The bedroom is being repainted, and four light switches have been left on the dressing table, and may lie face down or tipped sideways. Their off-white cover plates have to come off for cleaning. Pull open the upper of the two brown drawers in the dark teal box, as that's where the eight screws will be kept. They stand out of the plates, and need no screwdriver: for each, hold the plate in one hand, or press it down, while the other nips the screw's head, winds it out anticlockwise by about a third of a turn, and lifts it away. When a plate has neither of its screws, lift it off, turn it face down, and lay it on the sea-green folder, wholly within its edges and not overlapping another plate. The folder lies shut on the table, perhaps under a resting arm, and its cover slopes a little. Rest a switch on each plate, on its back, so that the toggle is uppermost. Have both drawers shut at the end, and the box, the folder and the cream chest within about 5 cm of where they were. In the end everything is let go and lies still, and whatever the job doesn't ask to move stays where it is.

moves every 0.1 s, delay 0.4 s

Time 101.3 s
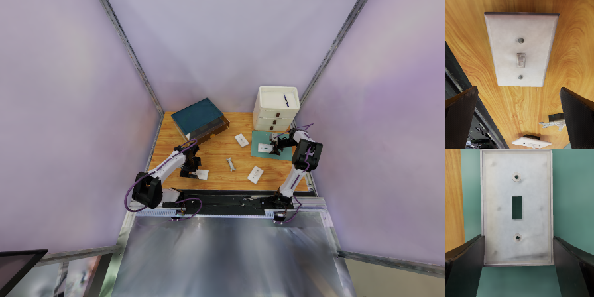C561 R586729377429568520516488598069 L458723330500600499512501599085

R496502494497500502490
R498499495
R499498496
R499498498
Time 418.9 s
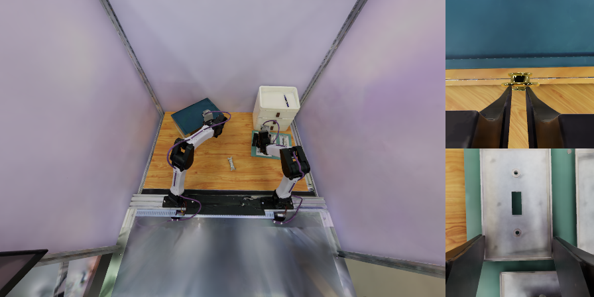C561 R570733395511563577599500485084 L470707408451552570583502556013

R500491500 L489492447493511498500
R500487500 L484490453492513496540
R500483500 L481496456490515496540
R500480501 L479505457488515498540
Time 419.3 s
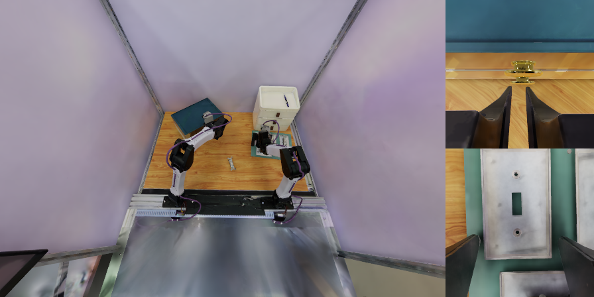C561 R570733395511563577599500485085 L471708403451552570583501556013

R499476503 L478508456487516498535
R499473505 L480508456487518498531
R498474505 L483509457486518498517
R495470501502499501500 L486509461487518498500
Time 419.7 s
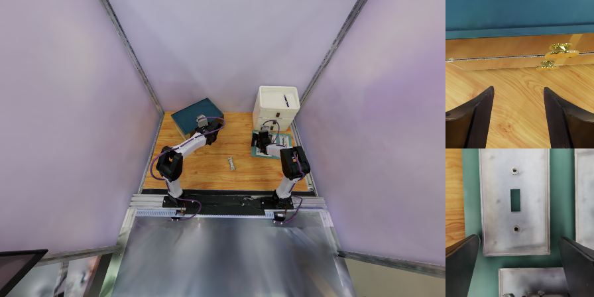C561 R571732393511565575599499485085 L461702391458554573586498551055

R490466497501497500500 L491510464487517498500
R480469488501495500500 L500516470488515499500
R469472482501493500500 L506518476489513500500
R463481477500493500500 L511519480489511500500
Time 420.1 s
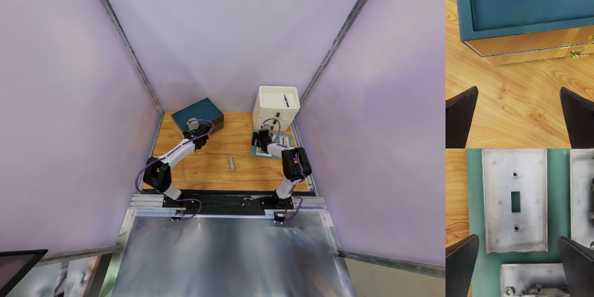C561 R571728394511565576599500486085 L451699383465558574590498544085

R463490472498493500465 L511520481490509500500
R468498467497496499465 L510519482491508500500
R470502464496497499474 L509518482491508500500
R468501464497497498500 L508516483492507500500
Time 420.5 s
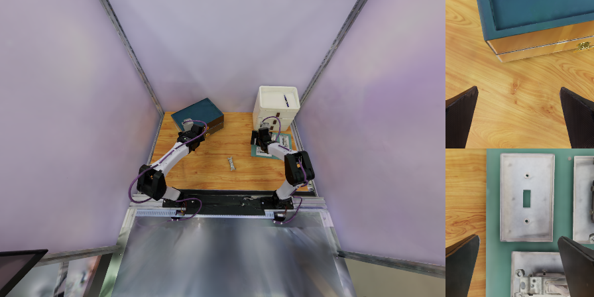C561 R563720391505563578600501493085 L448698380470560574592498539085

R468500465498497499500 L506509487494505500500
R470499466498497498500 L504504491497503500500
R471500465498498498500 L502501495
R472499466498498498500 L500501498
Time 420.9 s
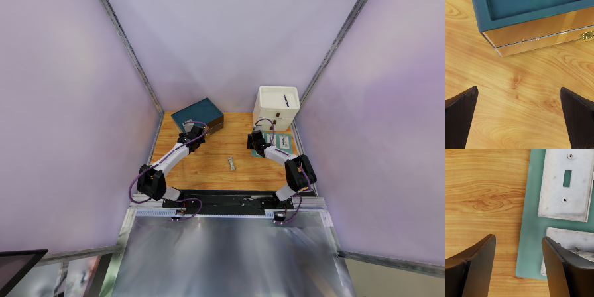C561 R550720382498565576600501502050 L449702377473564572594500535085

R472500466498498498500
R484501475
R485501476499501498500
R483500475499501498500
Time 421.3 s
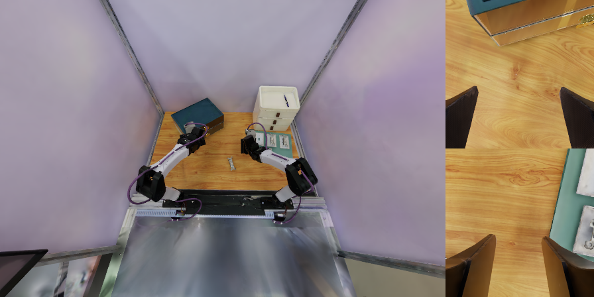C561 R538720373492566575600501510050 L451702375475566571595501532085

R475499470499499498500
R472499469499498498500
R476497474499499498500
R480496481500500498500
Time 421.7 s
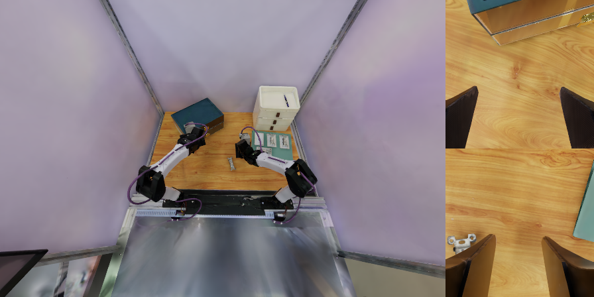C561 R530720366489567574599501514050 L451702375475566571595501532085

R483495486
R486497490501502498500
R492499493500502497500
R495502495500502497500
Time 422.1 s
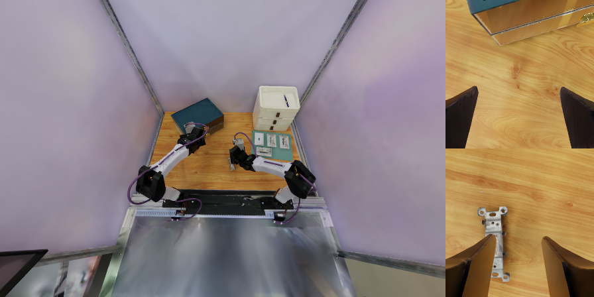C561 R520721356484568571598501521050 L451702375475566571595501532085

R496502497501502497500
R495503497501502498500
R494504496501502498500
R494504497501502498500
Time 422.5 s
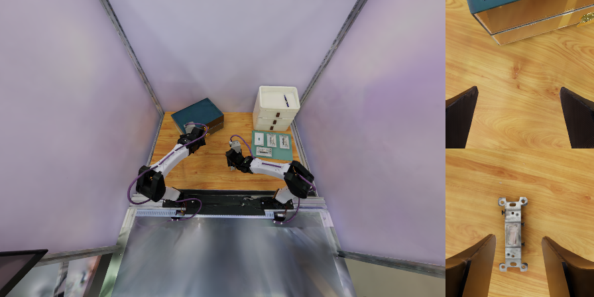C561 R516720353482568571597502523050 L451703375475566571595501532085

R494504497501502498500
R495503499502502498500
R497500501502502498500
R498498502502502499500
